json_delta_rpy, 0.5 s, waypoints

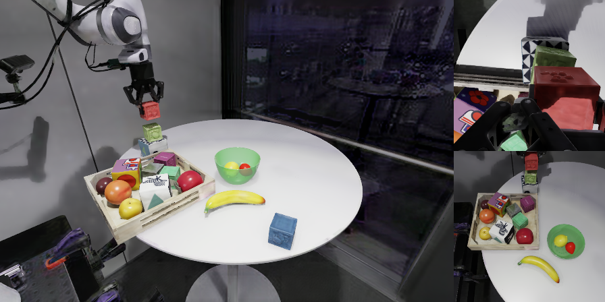R 539 292 197, 1 -1 -100, 100 0 1, 49. Camera 194 -491 457, 60 64 -47, 73 -69 -1

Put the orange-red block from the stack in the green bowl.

{"arm": {"position": {"x": 59.0, "y": -176.0, "z": -39.0}, "rotation": {"roll": 0.3, "pitch": 0.7, "yaw": 0.9}, "grip": 0.36}}
